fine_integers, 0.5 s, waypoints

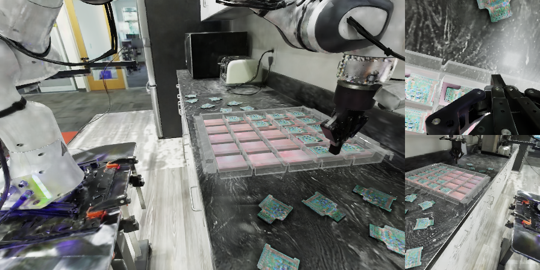R 731 -181 65, 0 5 -100, -99 -17 -1, 0. Camera 334 -521 324, 17 88 -45, 98 -21 -3
73120,-18098,6489,-23723,19993,441,0

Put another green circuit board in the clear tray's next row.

73285,-25127,5117,-26662,16792,-459,5564
